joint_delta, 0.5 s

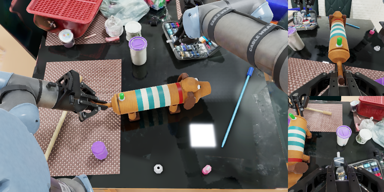R joints -71 -116 -96 -51 120 -74, 616 -100 137, -5 52 -85, 100 8 0, 28. L joints -62 -87 -144 -57 45 115, 385 149 83, 14 -73 -67, -98 -19 0, 15. Camera 1 -7 854, 48 3 -88, 1 -100 -2

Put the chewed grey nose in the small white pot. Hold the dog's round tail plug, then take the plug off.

R599332783408380641472 L500500500501500500485
